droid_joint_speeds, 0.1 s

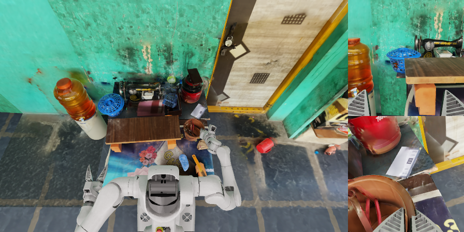R joints -66 -32 11 -126 84 -53 -47, 523 -295 130, 70 6 -71, -20 -94 -28, 7. L joints 139 31 -18 -106 -44 -53 -9, 203 467 197, 98 3 -21, 3 -100 0, 108. Camera -163 -19 1507, 51 -3 -86, -1 -100 3

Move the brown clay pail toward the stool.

[-0.01, 0.00, 0.01, -0.02, 0.00, 0.00, -0.01, 1.00, 0.00, 0.00, 0.00, 0.00, 0.00, 0.00, 0.00, 0.08]
